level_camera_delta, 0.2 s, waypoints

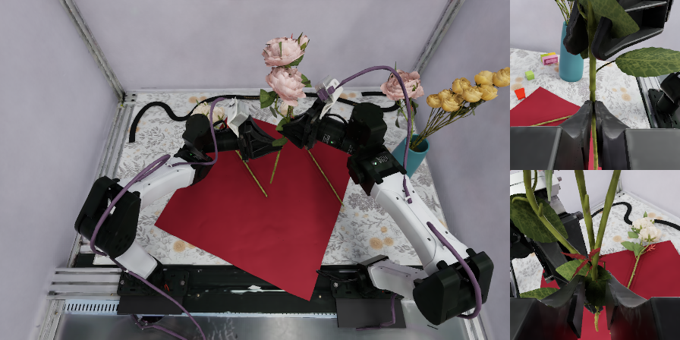R 56 587 458, -85 3 52, 51 22 83, 16. L 38 650 446, 99 -12 3, 1 -15 -99, 5. Camera 950, -2 87 50, 100 3 0

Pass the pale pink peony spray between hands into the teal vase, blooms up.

R500498502501500501484 L500501500500499500495
